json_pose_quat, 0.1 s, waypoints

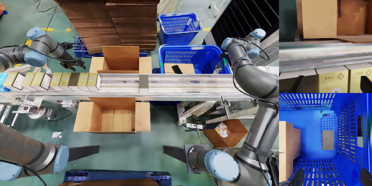R 790 -883 -13, 13 0 -99, 0 -100 0, 88. L 586 337 116, -1 -29 -96, 0 -96 29, 87. Camera 102 -91 816, 39 -1 -92, 0 -100 1
{"right": {"position": [0.790, -0.883, -0.013], "rotation": [0.002, -0.998, 0.000, -0.068], "gripper": 0.088}, "left": {"position": [0.586, 0.337, 0.116], "rotation": [0.145, 0.989, -0.001, -0.003], "gripper": 0.087}}

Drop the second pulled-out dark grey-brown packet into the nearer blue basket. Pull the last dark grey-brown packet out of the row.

{"right": {"position": [0.791, -0.882, -0.012], "rotation": [-0.001, -0.998, 0.001, -0.068]}, "left": {"position": [0.585, 0.342, 0.116], "rotation": [0.147, 0.989, -0.001, 0.000], "gripper": 0.088}}
